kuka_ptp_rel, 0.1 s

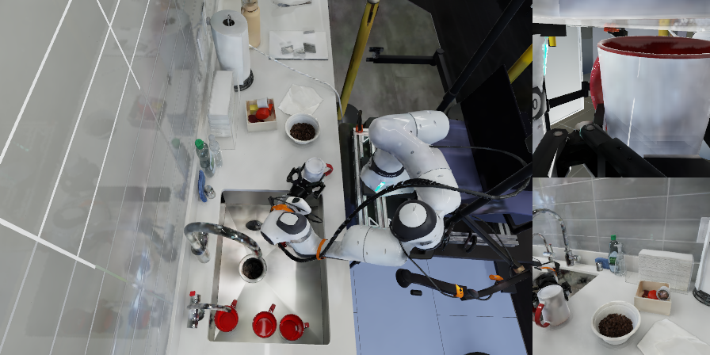R joints -78 -84 121 -121 18 83 120, 267 22 75, -50 -86 -4, 86 -50 0, 80. Camera 419 673 1262, 3 -45 -89, -100 -7 0

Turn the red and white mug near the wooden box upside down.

PTP_REL {A1 -0.41, A2 0.19, A3 0.39, A4 0.24, A5 -0.17, A6 0.15, A7 0.34}
GRIP(40.3)
